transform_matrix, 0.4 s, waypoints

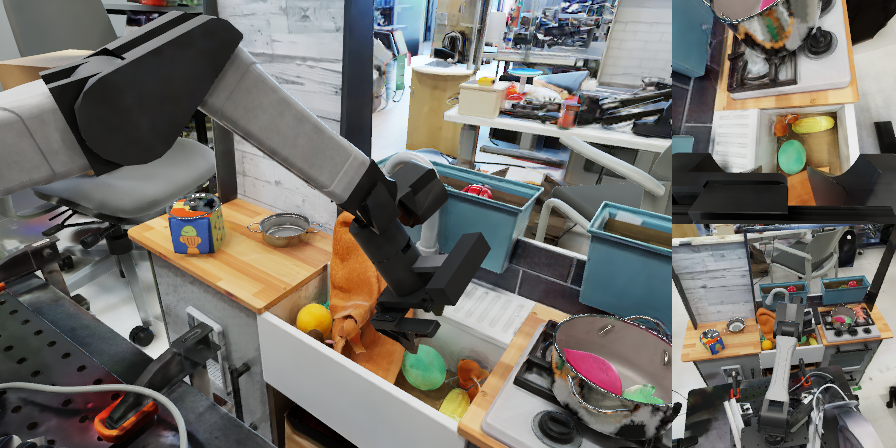R 567 -191 174, 28 -50 -82, -95 -2 -31, 68. Camera 117 -406 599, 68 56 -47, 64 -77 0
matrix: -0.139 -0.949 0.282 0.567 -0.868 -0.020 -0.497 -0.191 0.477 -0.313 -0.821 0.174; gripper: 0.068

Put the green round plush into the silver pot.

matrix: -0.093 -0.960 0.265 0.566 -0.878 -0.046 -0.477 -0.189 0.470 -0.277 -0.838 0.100; gripper: 0.069
